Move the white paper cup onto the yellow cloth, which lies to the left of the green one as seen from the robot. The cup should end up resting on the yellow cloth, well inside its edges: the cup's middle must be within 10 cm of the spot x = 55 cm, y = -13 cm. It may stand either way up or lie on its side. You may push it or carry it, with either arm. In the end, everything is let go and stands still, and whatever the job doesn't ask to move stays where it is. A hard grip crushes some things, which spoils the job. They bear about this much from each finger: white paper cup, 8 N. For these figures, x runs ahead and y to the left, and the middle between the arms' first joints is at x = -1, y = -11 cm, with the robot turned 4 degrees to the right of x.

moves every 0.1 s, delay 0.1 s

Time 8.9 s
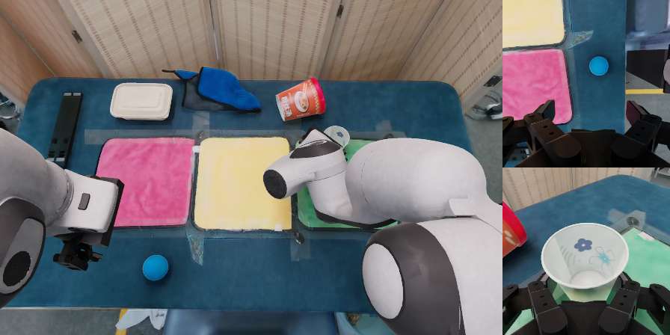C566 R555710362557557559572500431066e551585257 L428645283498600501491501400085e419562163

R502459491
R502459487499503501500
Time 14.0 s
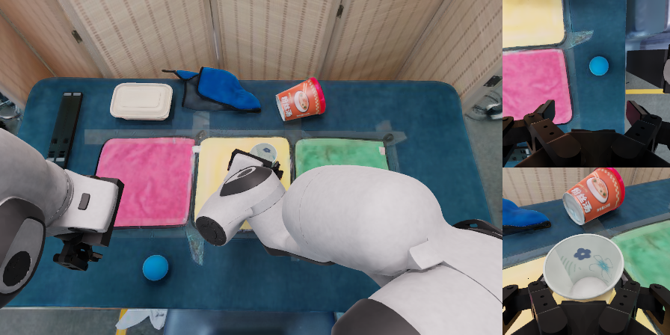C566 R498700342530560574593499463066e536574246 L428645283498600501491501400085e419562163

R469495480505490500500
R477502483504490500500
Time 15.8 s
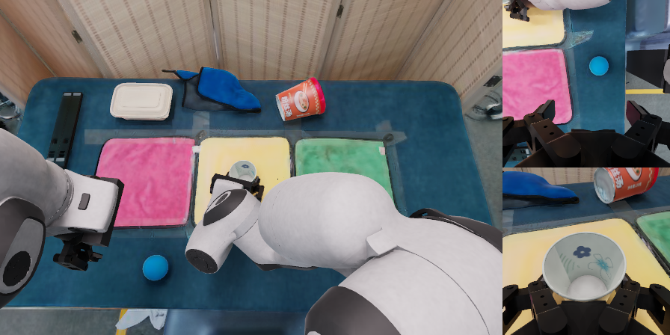C566 R489710336523559577596498473066e533578250 L428645283498600501491501400085e419562163

R497501502503498502500
R497502501502498501500
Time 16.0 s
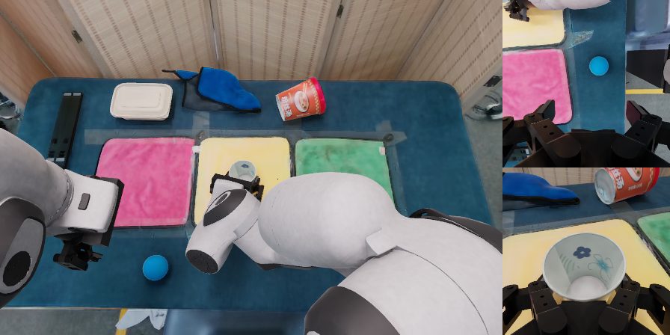C566 R489710337522558578597499474066e532579250 L428645283498600501491501400085e419562163

R498502500
R499501499
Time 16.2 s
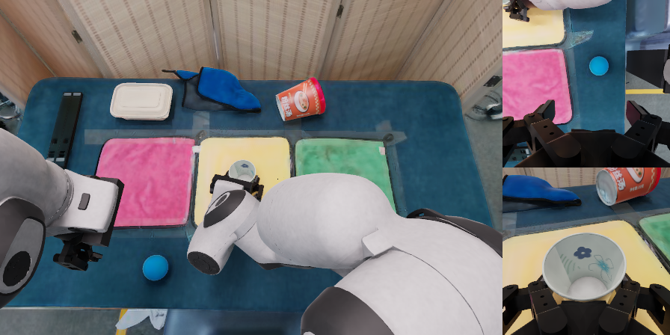C566 R489710337521558579597499475066e532579250 L428645283498600501491501400085e419562163

hold
hold
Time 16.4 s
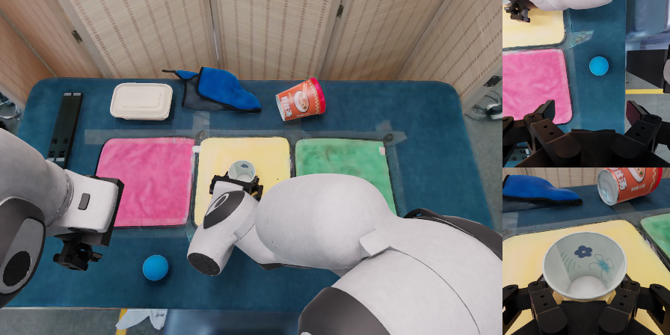C566 R488710337521557579597500475066e531579250 L428645283498600501491501400085e419562163

hold
R500500500500500501519
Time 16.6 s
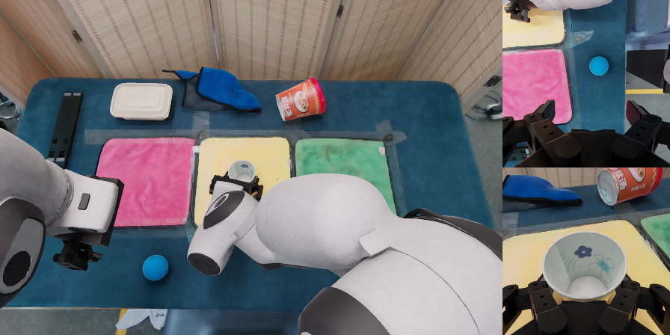C566 R489710337521557579597500475066e531579250 L428645283498600501491501400085e419562163

R500500499500500501519
R500500499500500500519
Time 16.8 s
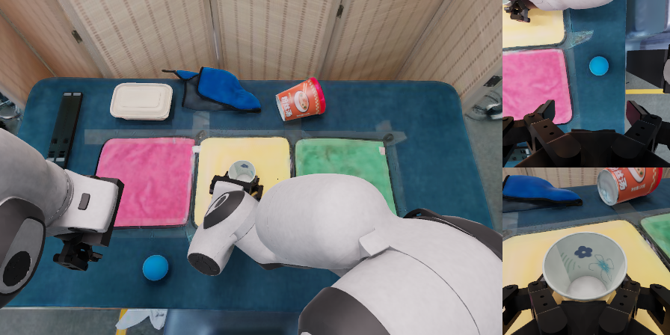C566 R488710337521557579597500475079e531579250 L428645283498600501491501400085e419562163

R501500499500500500506
hold
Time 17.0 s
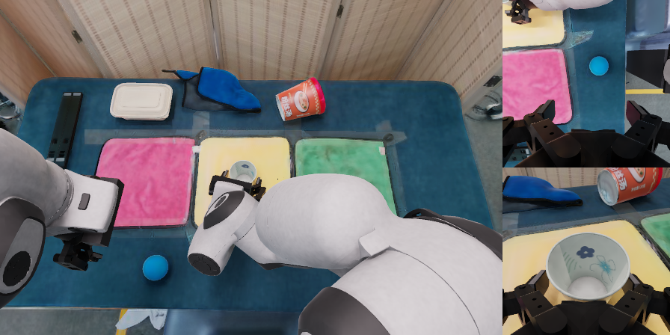C566 R488710337520557579597500475085e531579250 L428645283498600501491501400085e419562163

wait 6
R499498491
R497497482
R493489470
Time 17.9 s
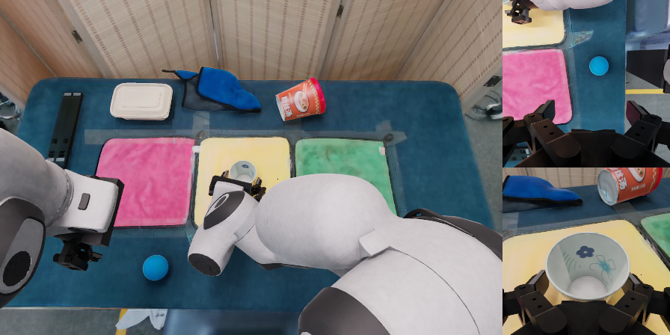C566 R489711336520558579597500475085e531579250 L428645283498600501491501400085e419562163

R490480461
R490462455
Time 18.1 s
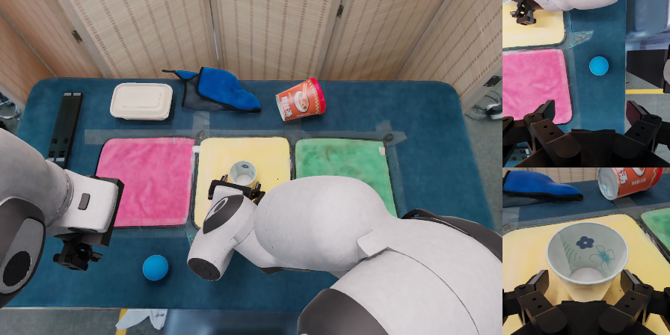C566 R486712332519559579597501477085e531578249 L428645283498600501491501400085e419562163

R493445451502502499500
R497435455502503498500
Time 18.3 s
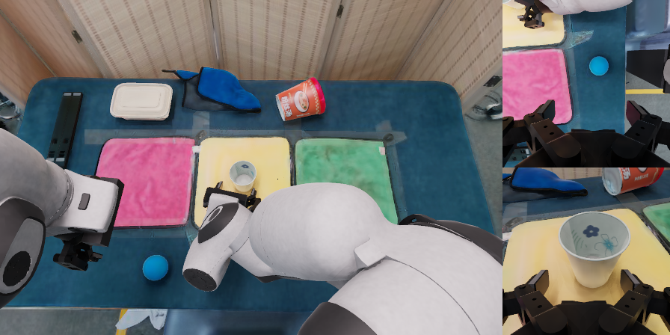C566 R483709326518560578597502477085e530575245 L428645283498600501491501400085e419562163

R501431461503502497500
R505446472502502497500
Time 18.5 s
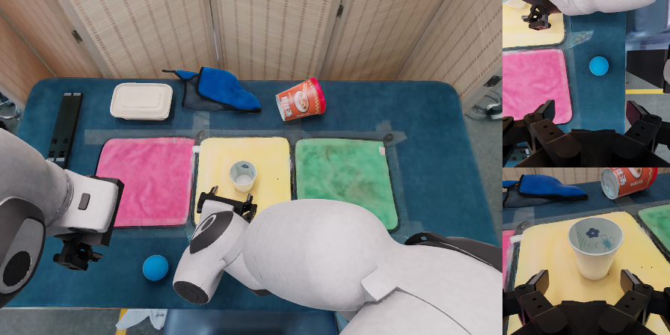C566 R481700321518559579597502476085e530569238 L428645283498600501491501400085e419562163

R508465482501501497500
R510481488499502497500
